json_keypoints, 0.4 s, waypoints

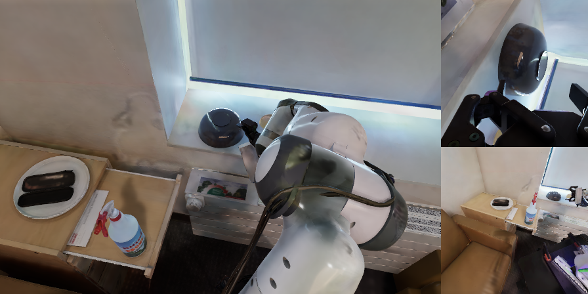R 583 -409 142, 88 9 -47, 47 5 88, 85. Camera 9 -3 988, 53 -30 -79, -49 -87 0
{"arm": {"points": [478.2, -419.7, 199.0, 558.6, -411.1, 96.0, 608.1, -406.3, 188.5]}}

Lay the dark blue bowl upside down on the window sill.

{"arm": {"points": [480.8, -421.8, 197.7, 561.6, -413.5, 95.0, 610.7, -408.9, 187.4]}}
